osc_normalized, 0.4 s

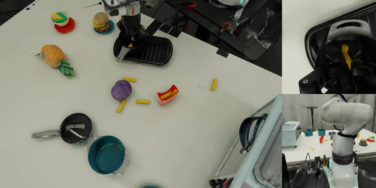R 544 -105 54, 0 -1 -100, -27 96 -1, 10. Camera 890 335 665, -30 -34 -89, -74 68 -1

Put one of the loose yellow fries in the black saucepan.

[0.012, -0.003, -0.001, -0.001, -0.005, 0.001, 0.52]
